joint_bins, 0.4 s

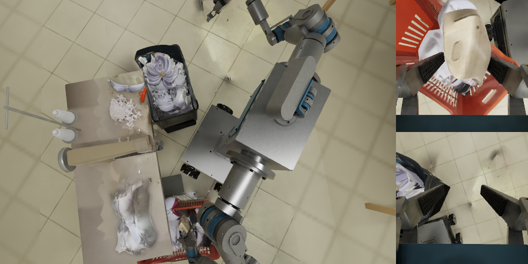R joints 120 -62 -70 -66 18 85 -10, 520 -628 159, 35 -9 -93, -31 -95 -3, 79. L joints -32 -62 80 -85 -68 23 58, 16 639 -86, 25 -8 -96, -29 -96 0, 78. Torso joints 170. Base. Camera 136 251 1394, 8 -14 -99, -87 -49 0

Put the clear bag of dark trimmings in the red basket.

127 129 129 133 128 125 127 220 119 128 129 149 102 125 151 105 128 128 128 128
